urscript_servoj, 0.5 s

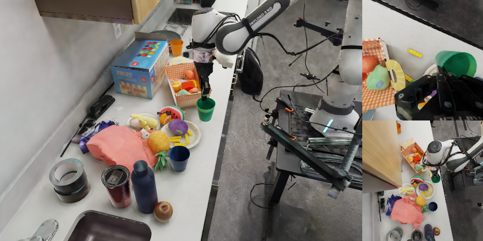R joints -7 12 23 -117 4 126 -10, 543 187 154, -9 13 -99, -41 90 15, 3. Camera 378 1057 850, 21 -70 -68, -96 -29 -1
servoj([-0.1161, 0.2181, 0.4090, -2.0367, 0.0708, 2.2037, -0.1759])
rq_move(248)

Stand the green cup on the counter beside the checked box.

servoj([-0.1874, 0.1369, 0.3467, -2.2950, 0.1058, 2.4158, -0.2245])
rq_move(255)
